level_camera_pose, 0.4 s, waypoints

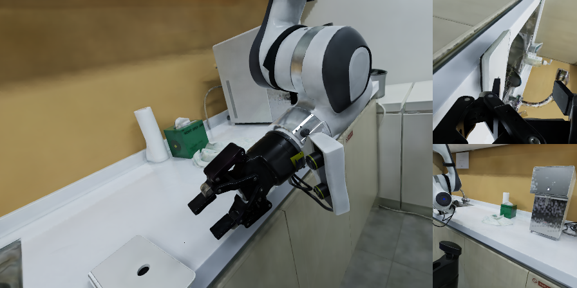R -66 193 252, -86 30 -42, -19 -94 -29, 60. Camera 281, -8 32 94, 97 26 0
R483548313414530458481406471060

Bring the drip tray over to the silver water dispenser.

R481565304401505491495400498060
